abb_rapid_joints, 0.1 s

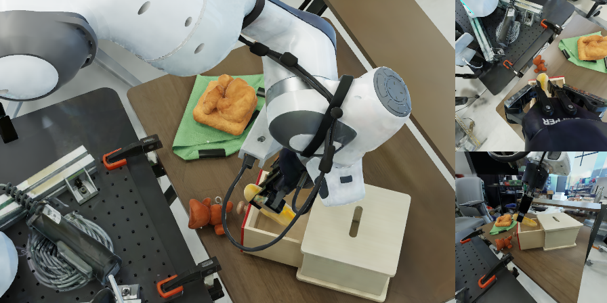R joints -11 22 -2 -119 8 115 27, 460 -73 140, -40 22 -89, 68 72 -12, 22. Camera 179 -639 1265, 20 50 -85, 93 -36 1
MoveAbsJ [-10.7,21.9,-2.1,-118.5,7.9,114.9,27.3], vmax, fine, tool0;
g_MoveTo 22.1;

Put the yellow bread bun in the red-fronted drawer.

MoveAbsJ [-9.9,26.5,-2.8,-116.1,6.3,117.6,29.2], vmax, fine, tool0;
g_MoveTo 0.0;
